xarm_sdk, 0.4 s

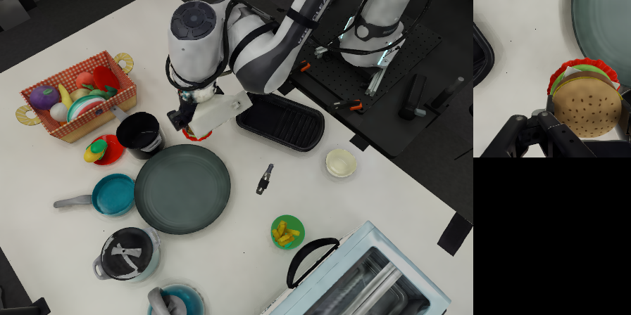R 575 -101 118, 0 -16 -99, 100 -9 2, 62. Camera 786 289 769, -30 -34 -89, -75 66 0
arm.set_servo_cartesian([575.2, -100.7, 118.5, 179.1, 9.2, 84.7])
arm.set_gripper_position(600)

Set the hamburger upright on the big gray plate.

arm.set_servo_cartesian([664.0, -43.3, 89.7, 180.0, 10.3, 87.8])
arm.set_gripper_position(427)
